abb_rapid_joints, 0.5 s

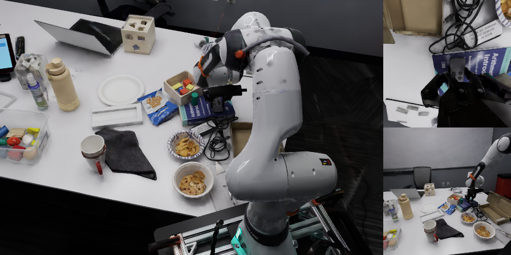R joints -13 49 5 -101 -6 151 5, 641 -101 59, 2 -1 -100, 19 98 0, 46. Camera -365 333 1159, 62 -20 -76, -29 -96 1
MoveAbsJ [-13.0,48.7,4.5,-101.1,-6.3,151.4,5.1], vmax, fine, tool0;
g_MoveTo 46.3;

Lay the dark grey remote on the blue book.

MoveAbsJ [-13.0,48.7,4.5,-101.2,-6.1,151.4,5.0], vmax, fine, tool0;
g_MoveTo 62.2;
